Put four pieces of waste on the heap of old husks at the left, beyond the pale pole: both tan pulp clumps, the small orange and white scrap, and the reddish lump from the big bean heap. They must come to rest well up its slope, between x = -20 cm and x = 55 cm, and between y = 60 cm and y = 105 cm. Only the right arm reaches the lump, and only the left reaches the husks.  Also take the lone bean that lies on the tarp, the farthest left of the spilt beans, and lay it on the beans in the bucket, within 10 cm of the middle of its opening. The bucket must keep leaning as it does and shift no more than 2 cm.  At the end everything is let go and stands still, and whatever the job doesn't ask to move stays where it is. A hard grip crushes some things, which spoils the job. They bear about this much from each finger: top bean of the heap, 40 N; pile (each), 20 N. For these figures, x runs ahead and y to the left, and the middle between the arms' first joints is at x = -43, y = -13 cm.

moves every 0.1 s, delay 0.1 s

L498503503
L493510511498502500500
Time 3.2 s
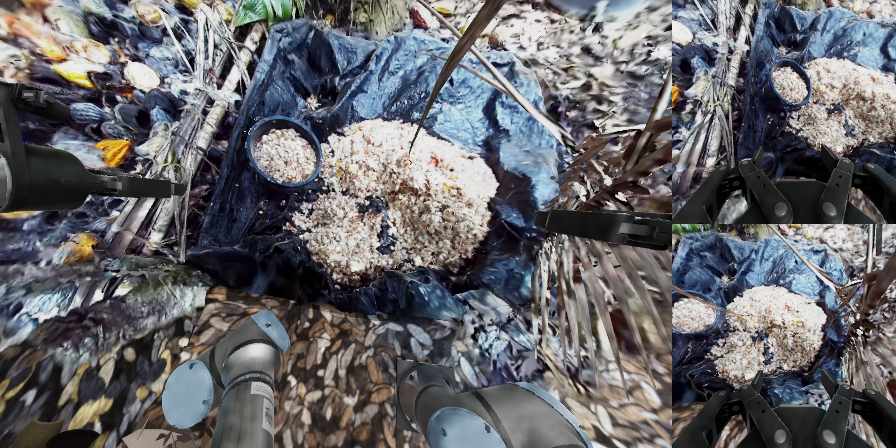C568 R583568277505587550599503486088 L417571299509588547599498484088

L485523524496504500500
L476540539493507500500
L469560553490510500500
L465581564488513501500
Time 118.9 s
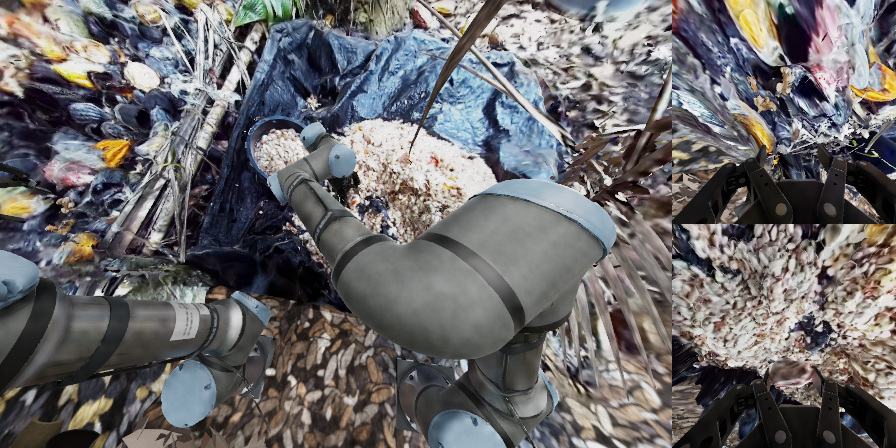C568 R508671339537591480559494581064 L312593302506599509546489588079

R439567414502504507490
R448560417502504507490
R462546432501503506490
R476530453500502504490
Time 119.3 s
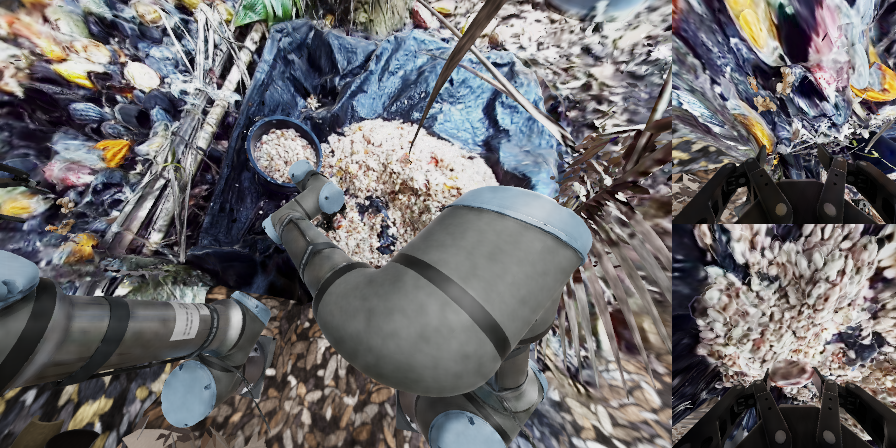C568 R494687320531593481562495579064 L312593302506599509546489588079

R487517472
R493508486
R497504494
R498502497
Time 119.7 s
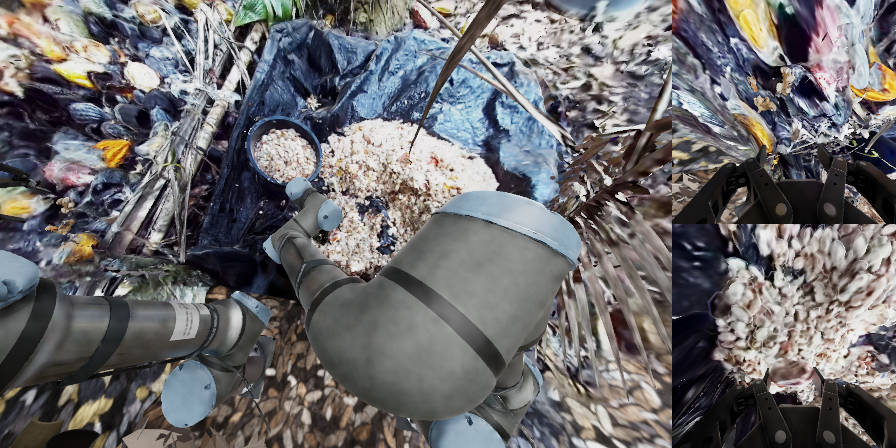C568 R490692311529594480563497578064 L312593302506599509546489588079

R499501499
hold
hold
hold
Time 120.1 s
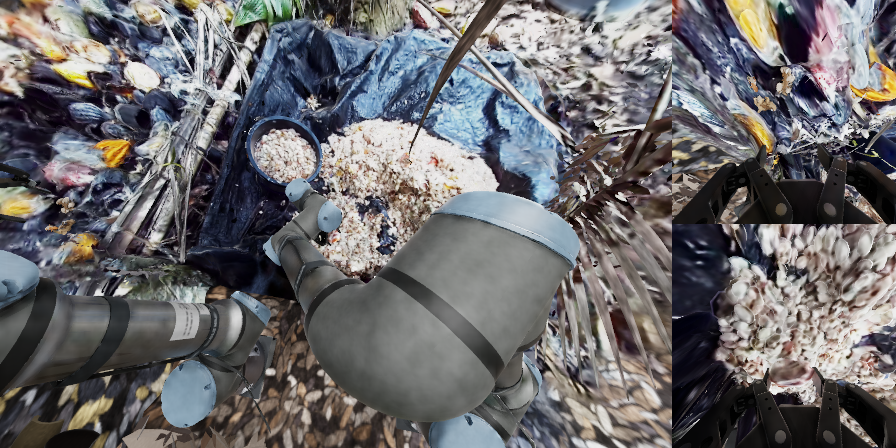C568 R489693310528594480563497578064 L312593302506599509546489588079

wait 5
R501500500500500500520
R501500500500500500520
R498489501501500500520
R496477502501501500520
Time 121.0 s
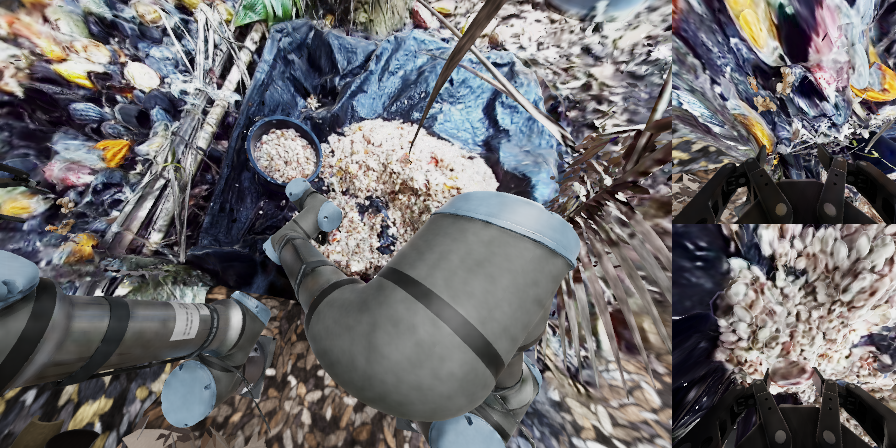C568 R489693311528594480563497578066 L312593302506599509546489588079

R507462494504504500516
R519450485507507501500
R534445473510510502500
R547443463512513502500
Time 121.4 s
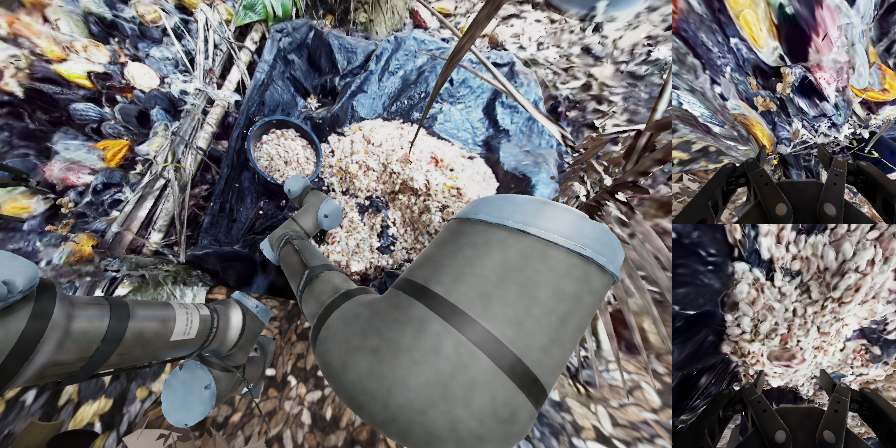C568 R491685310528594482565495576084 L312593302506599509546489588079

R554444458514514503500
R544458466511511502500
R546459465511512502500
R548458463512512502500
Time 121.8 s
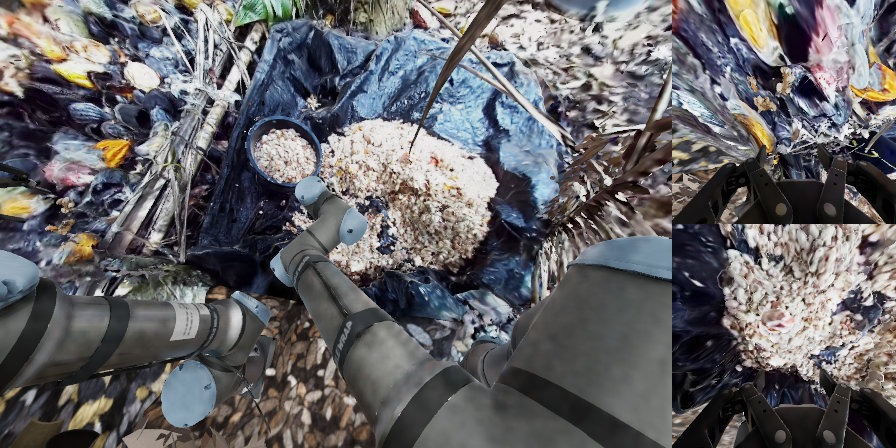C568 R502672301524596489572489568084 L312593302506599509546489588079

R553454460513514502500
R557450456514515503500
R560448454514515503500
R546461464511512502500
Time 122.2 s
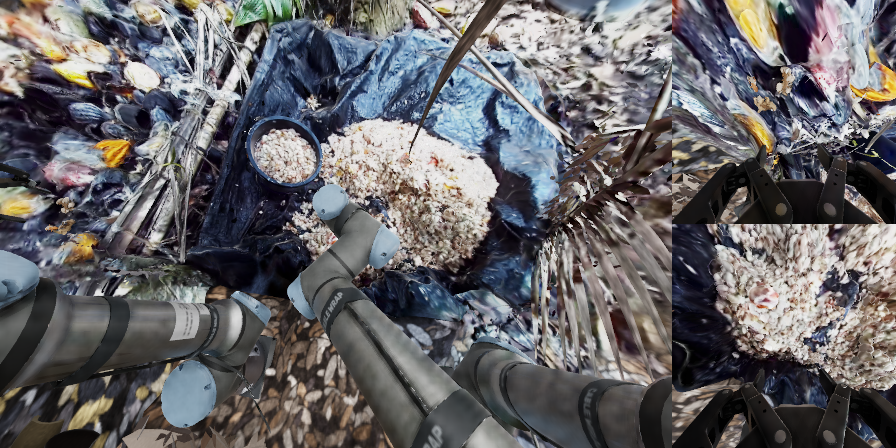C568 R514661292522598497579484559084 L312593302506599509546489588079

R547461464511512502500
R549460463512512502500
R553455459513513502500
R557451456514514502500
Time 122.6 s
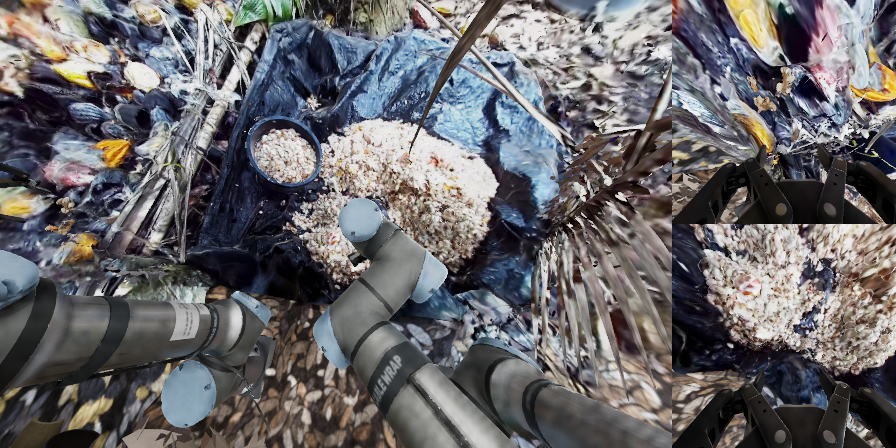C568 R526650283520598504585480548084 L312593302506599509546489588079

R555453458513514502500
R552457460512513502500
R543465467510511502500
R535472473508509502500
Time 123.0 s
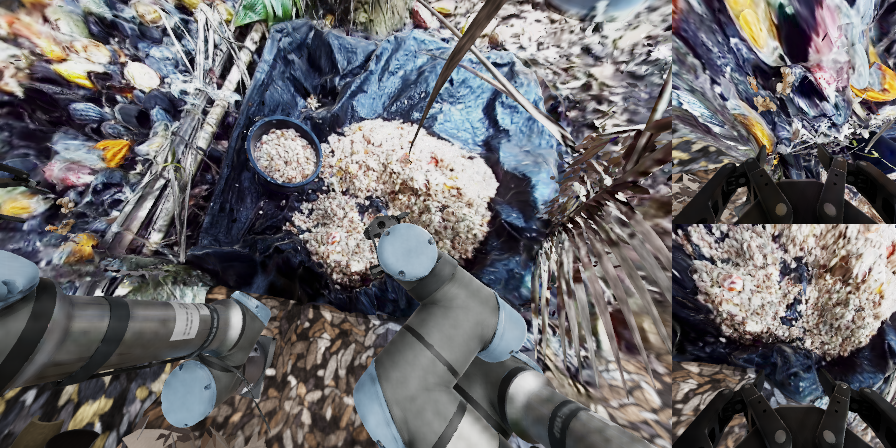C568 R539639273519597513591477536084 L312593302506599509546489588079

R524482482506506501500
R515489489504504501500
R508495494
R504498497
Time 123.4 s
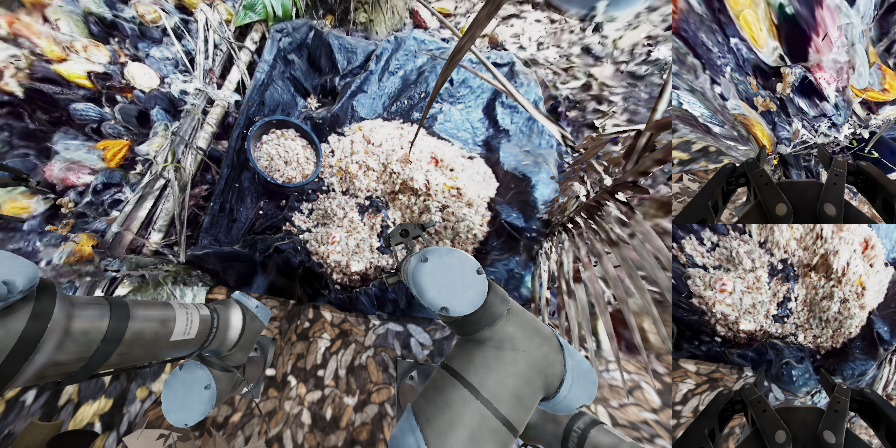C568 R546633268519597517593477529084 L312593302506599509546489588079

R501499498
hold
hold
hold
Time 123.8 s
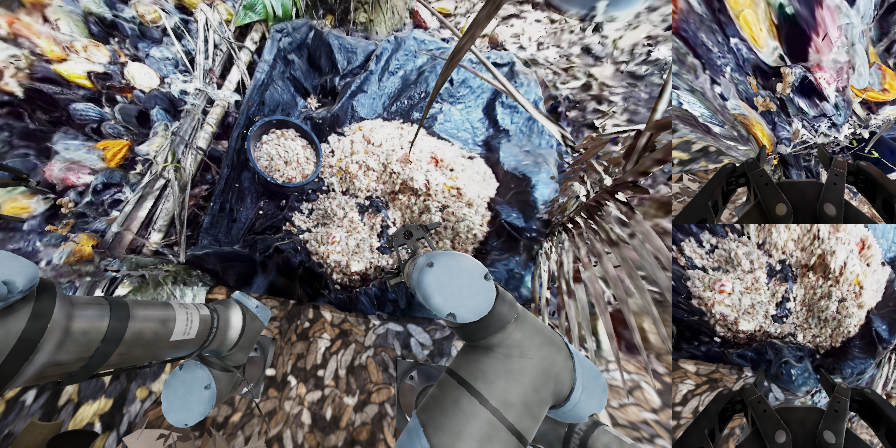C568 R547633268519597518593477528084 L312593302506599509546489588079

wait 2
L504502504
L515509515500501500500
L534519532499503500500
L558532551498506500500
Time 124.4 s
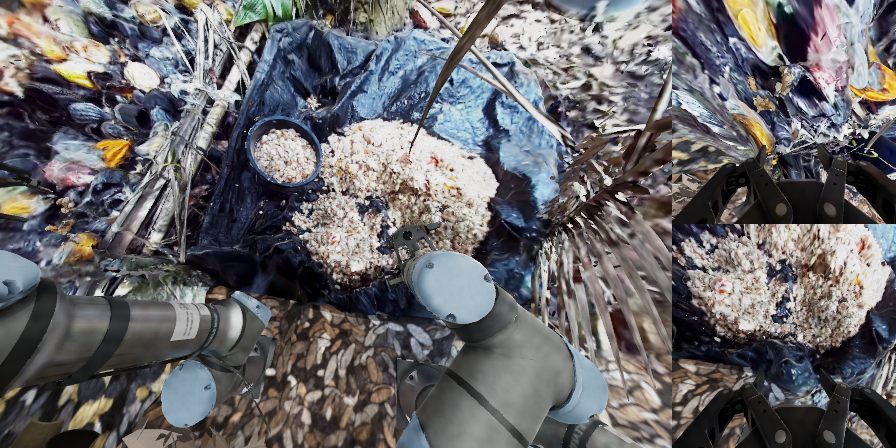C568 R547633268519597518593477528084 L313594304506599509546489588079

L585545567497508500500
L574538556498507500500
L596548562498508500500
L620557564497510501500
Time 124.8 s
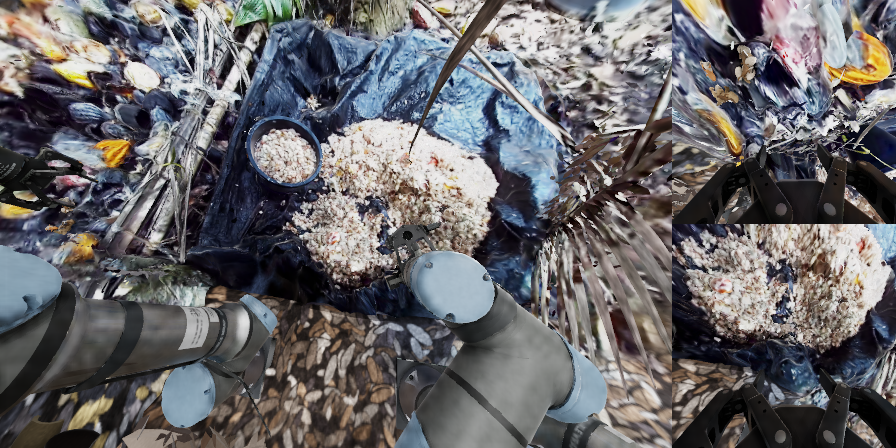C568 R547633268519597518593476528084 L328602317507600507551490586079

L601547551498508501500
L628555551497510501500
L597541534498507501500
L625551532498509502500
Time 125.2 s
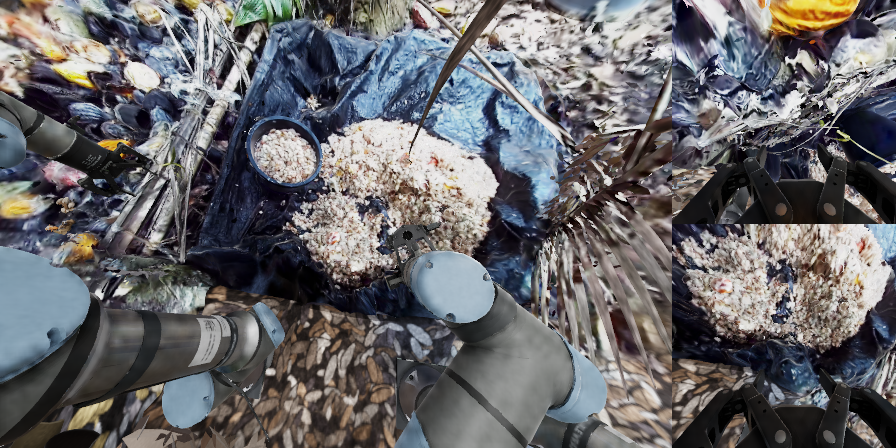C568 R547633268519597518593477528084 L354615331507600505557492582079

L597539521498507501500
L628551517498509502500
L599539510499507501500
L628550501499510502500
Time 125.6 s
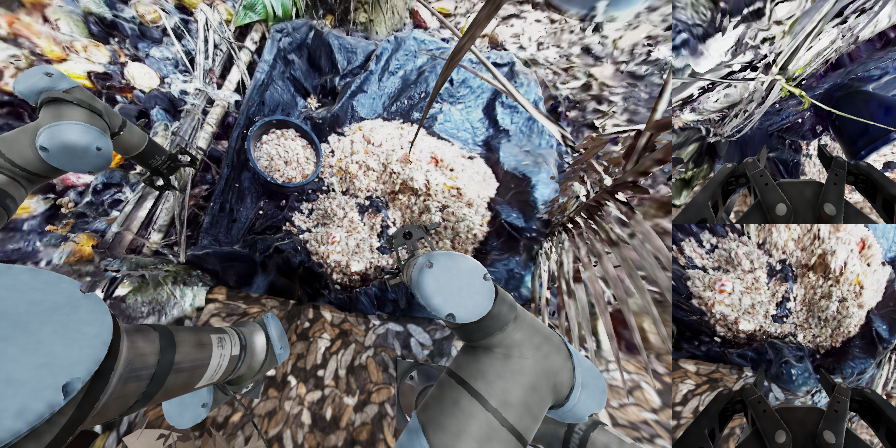C568 R547633268519597518593477528084 L381626338506600502562494578079

L599538498499507502500
L624547486499509502500
L595536486499507502500
L616544473499509502500
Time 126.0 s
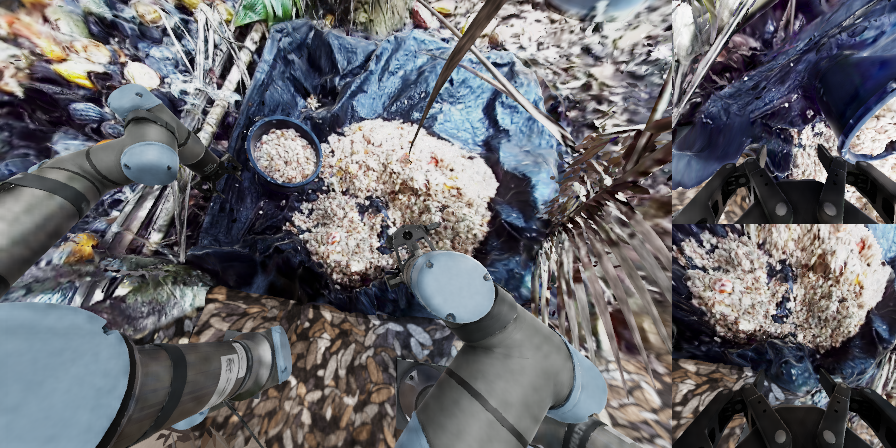C568 R547633268519597518593477528084 L408636338504600501568496574079

L628550460499510503500
L605541464499508502500
L609543453500509502500
L603542445500509502500
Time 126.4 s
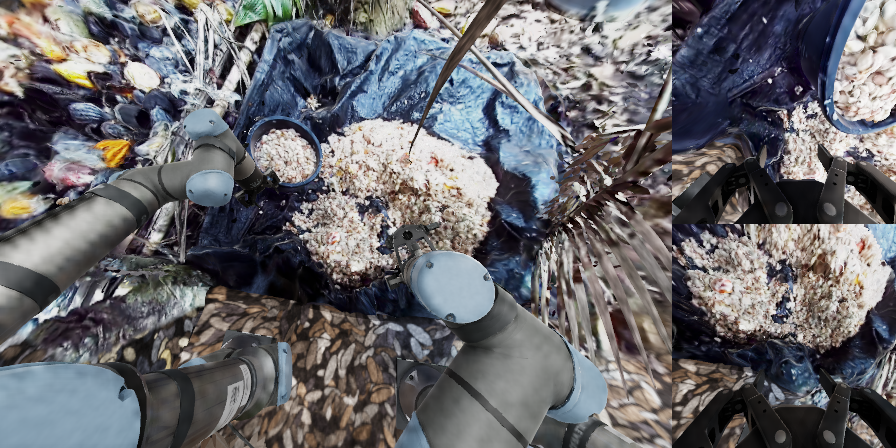C568 R547633268519597518593477528084 L435647332503600500573498569079

L598540440500509502500
L585535442500508502500
L564527453500506502500
L541518467500504501500
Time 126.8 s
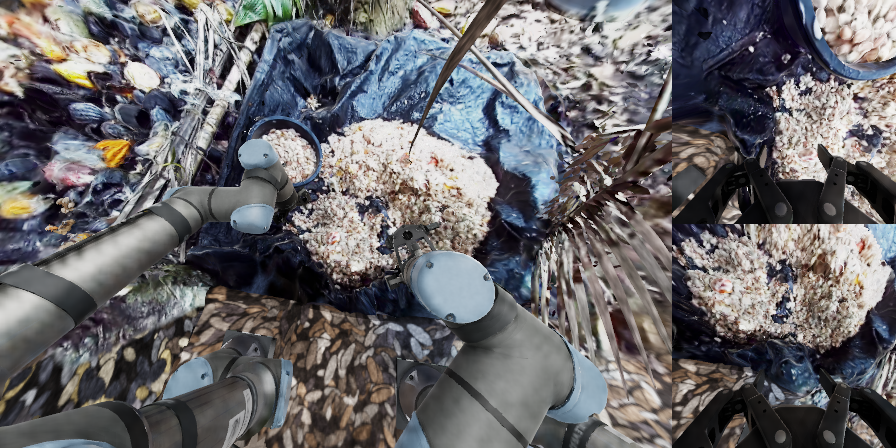C568 R547633268519597518593477528084 L459656319501600500578499563079

L523510480
L512505489
L506502495
L503501498
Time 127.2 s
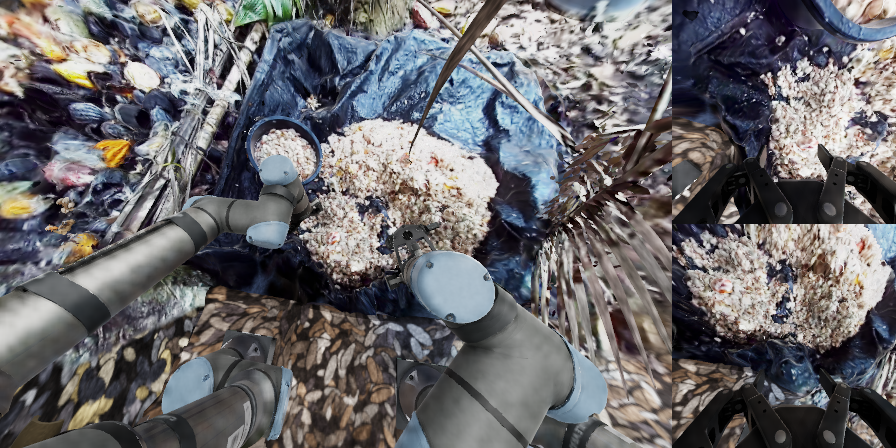C568 R547633268519597518593477528084 L466660313500600499579500561079

hold
hold
L512517501
L540554500
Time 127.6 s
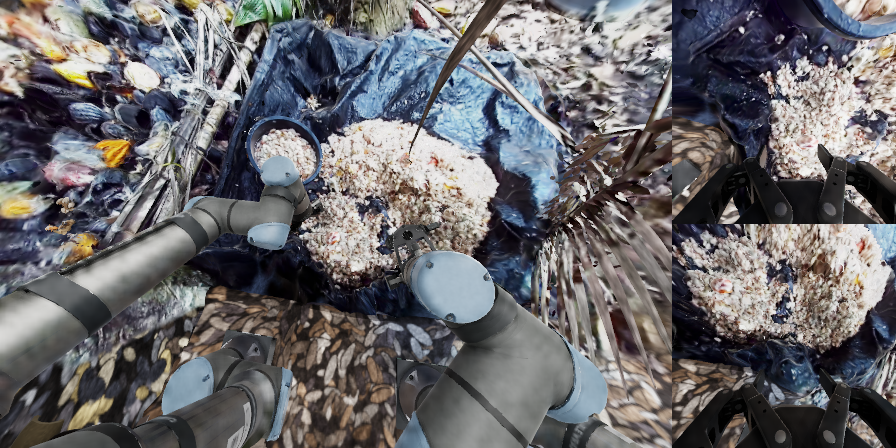C568 R547633268519597518593477528084 L467660313500600500579500561079

L566592493
L560584493
L558583488
L539557489
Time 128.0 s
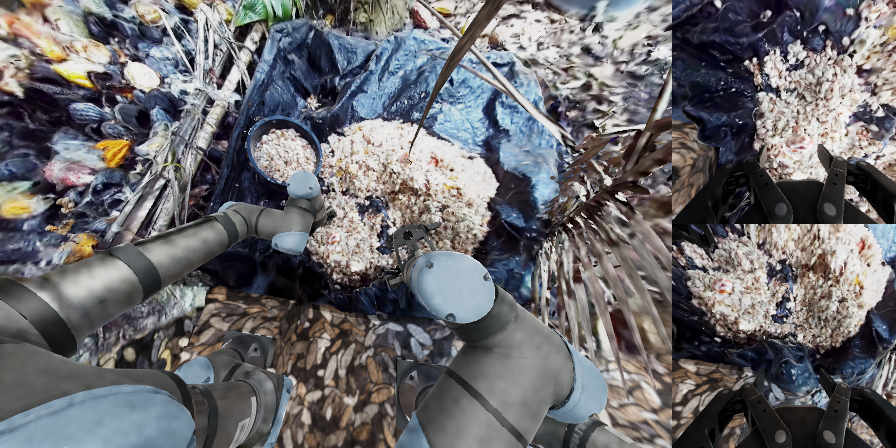C568 R547633268519597518593477528084 L479675312500600500579500561079

L525537492
L513521495
L506511497
L502506499
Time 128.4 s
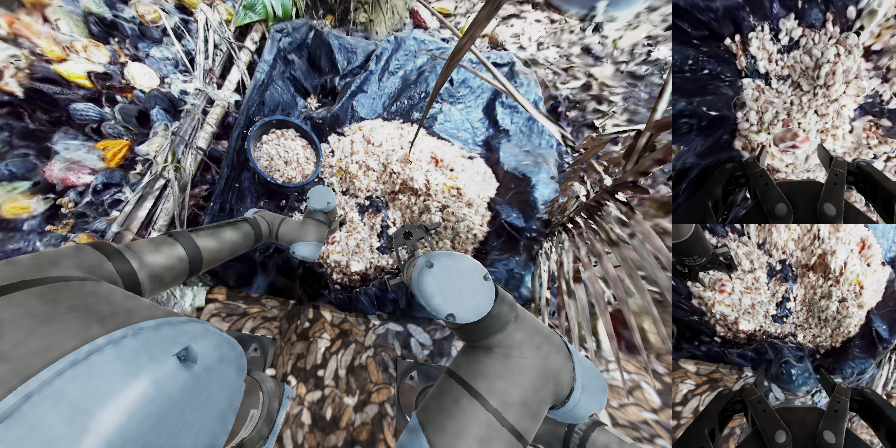C568 R547633268519597518593477528084 L486686310500600500579500561079

L501503499
hold
hold
hold
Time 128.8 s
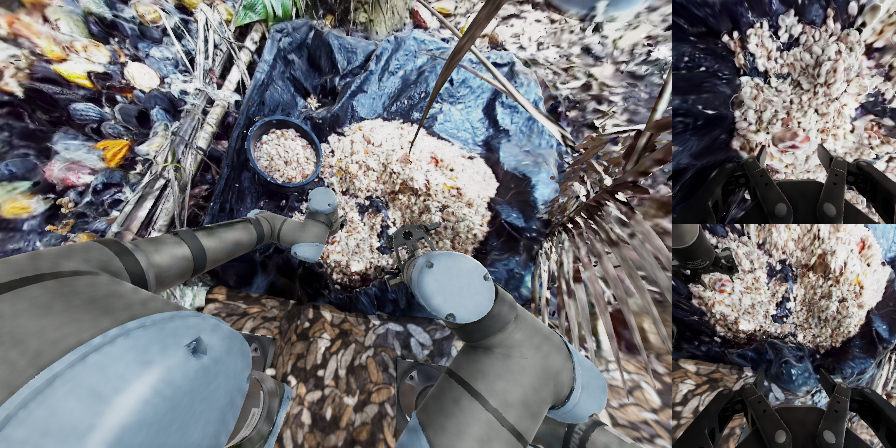C568 R547633268519597518593477528084 L487687310500600500579500561079

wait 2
L499500501
L499501501
L499502501
L499503501
L500504501
L500504501
L500505500
L500504500
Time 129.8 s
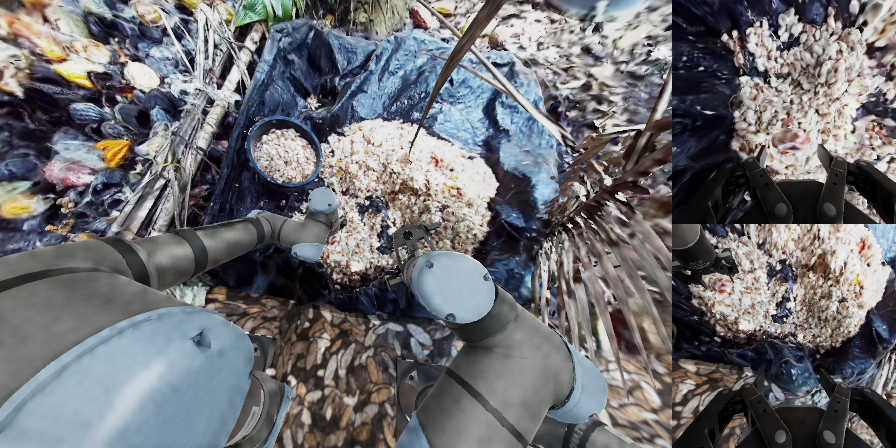C568 R547633268519597518593477528084 L487688310500600500579500561079

L500504500
L500504500
L500504500500501500500
L500505500
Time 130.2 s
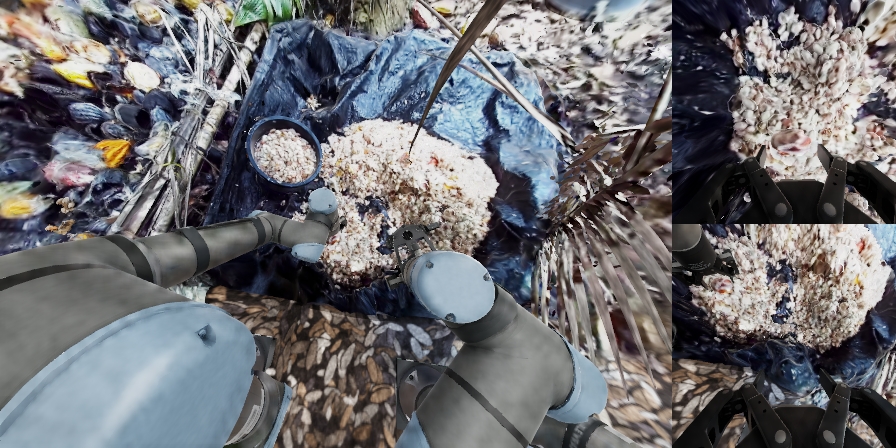C568 R547633268519597518593477528084 L487689310500600500579500561079

L499505500
L499505500
L499505501
L500504501
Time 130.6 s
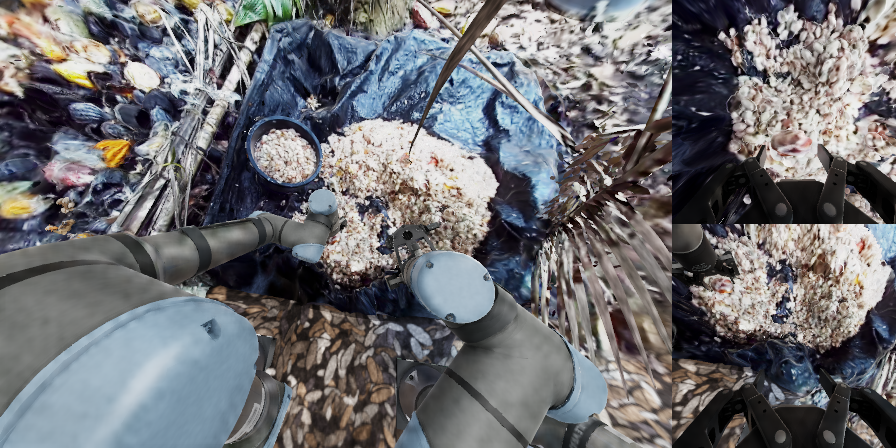C568 R547633268519597518593477528084 L487690310500600499580500560079

L500504501
L500504500
L500504501
L500504500
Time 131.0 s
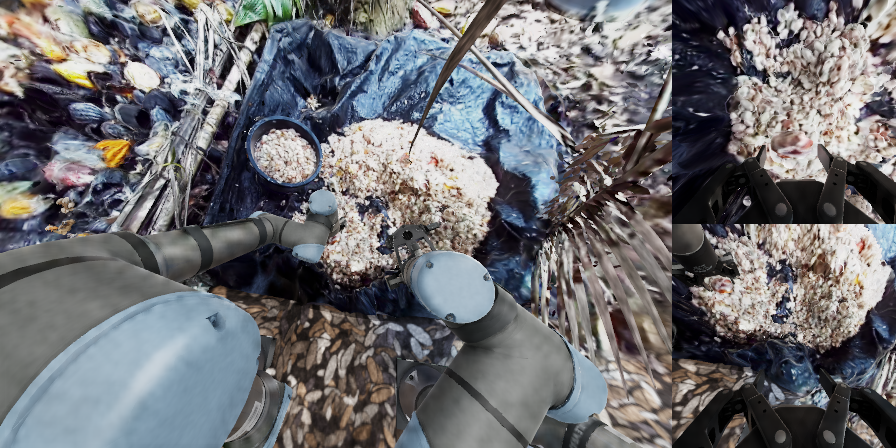C568 R547633268519597518593477528084 L487691310500600499580500560079

L500504500
L500504500
L500505500
L500504500
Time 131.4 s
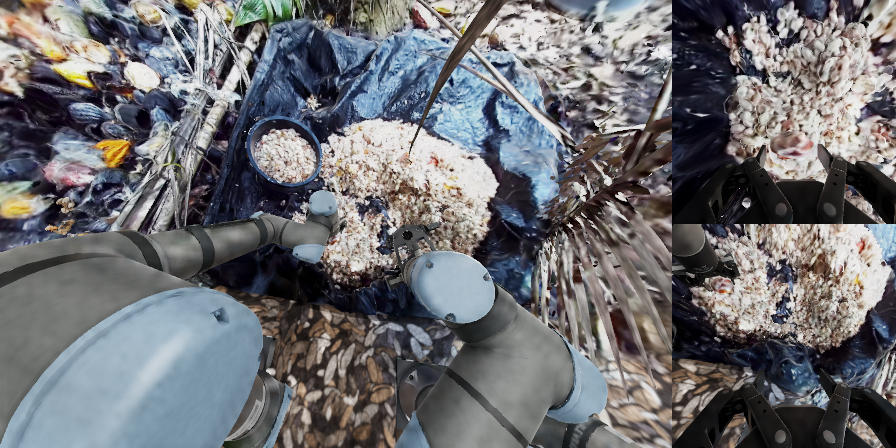C568 R547633268519597518593477528084 L487692310500600499580500560079

L500504500
L500504500
L500504500
L500505500
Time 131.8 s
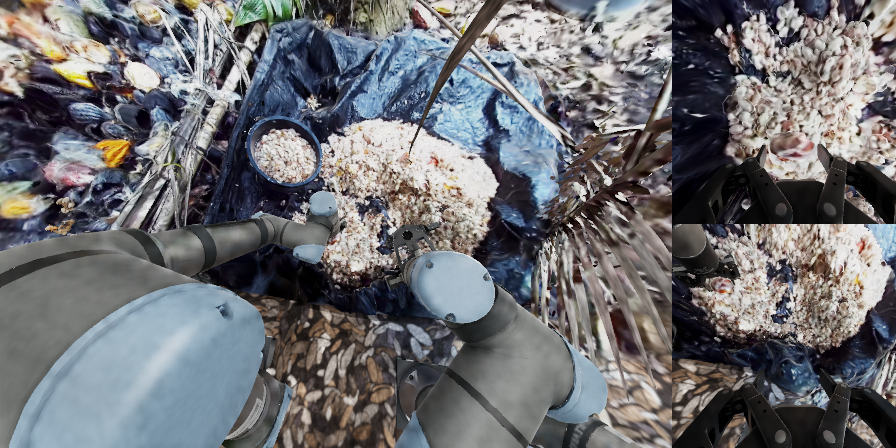C568 R547633268519597518593477528084 L487693310500600499580500560079

L500505500
L500505500
L500505500
L500504500
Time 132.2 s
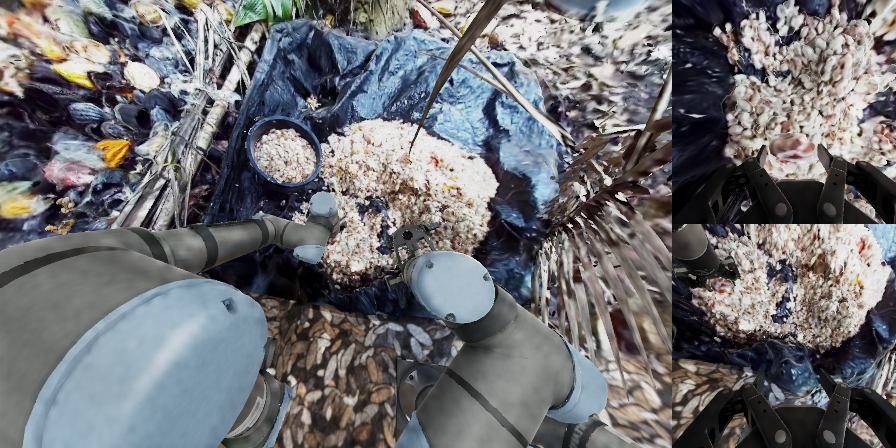C568 R547633268519597518593477528084 L487694310500600499580500560079

L500503500
hold
hold
hold
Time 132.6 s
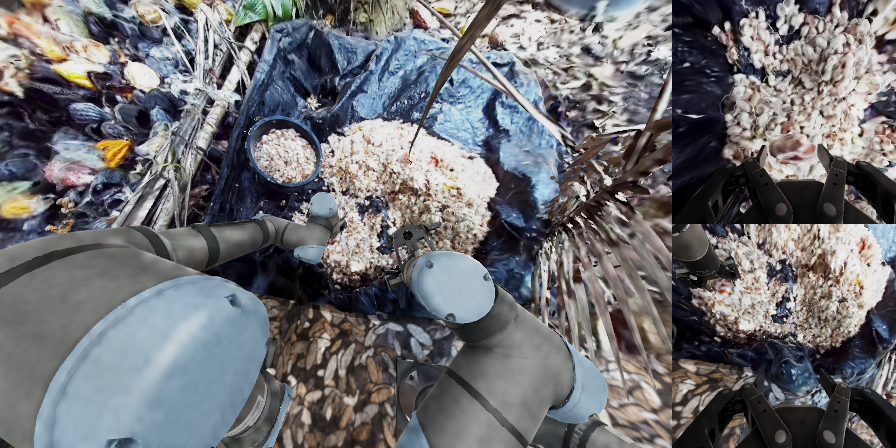C568 R547633268519597518593477528084 L487695310500600499580500560079

hold
L500500500500500500460
L500500500500500500460
L500500500500500500460
hold
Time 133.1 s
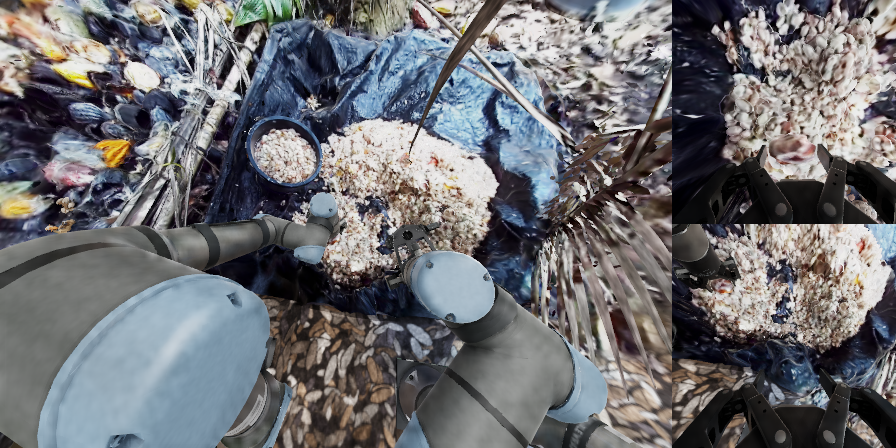C568 R547633268519597518593477528084 L487695310500600500580500560073

L500500500500500500460
L500500500500500500460
L499497498500500500460
L500497499500500500460
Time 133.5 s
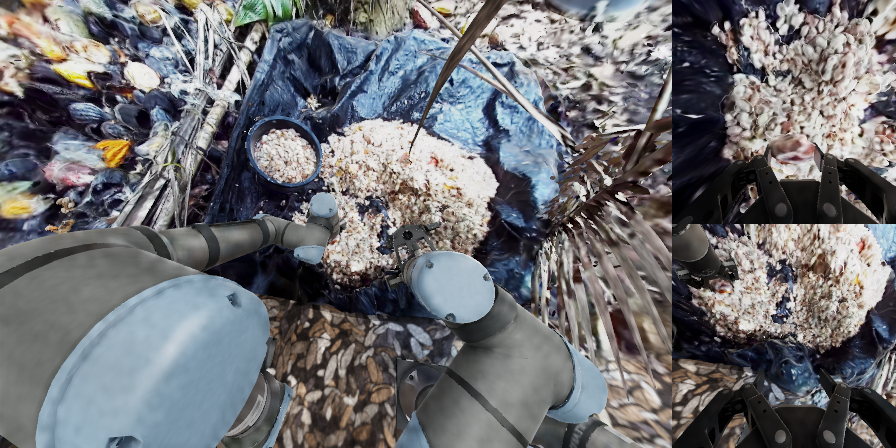C568 R547633268519597518593477528084 L487695310500600500580500560063

L500497499
L500497499
L500498500
hold
L499487500
L498476500
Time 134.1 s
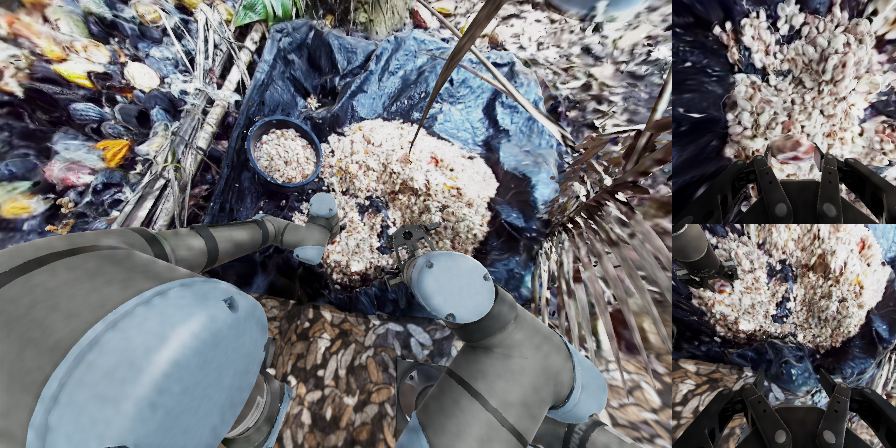C568 R547633268519597518593477528084 L486694310500600499580500560063

L484460499
L470448499
L453442498499498500490
L441440497
